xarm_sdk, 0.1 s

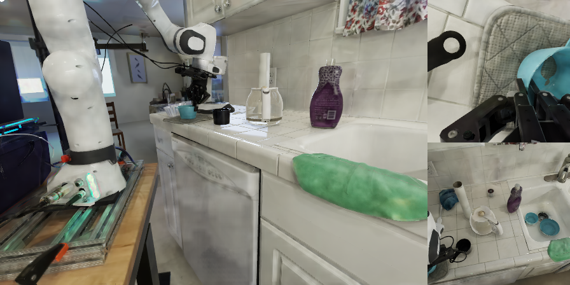R 318 359 257, -20 14 -97, -73 64 25, 4. Camera 271 -621 375, 12 95 -28, 99 -14 -4
arm.set_servo_cartesian([318.3, 358.5, 257.2, 165.6, -1.5, -130.9])
arm.set_gripper_position(36)

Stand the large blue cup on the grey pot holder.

arm.set_servo_cartesian([322.9, 374.2, 255.2, 164.3, -0.2, -130.9])
arm.set_gripper_position(265)
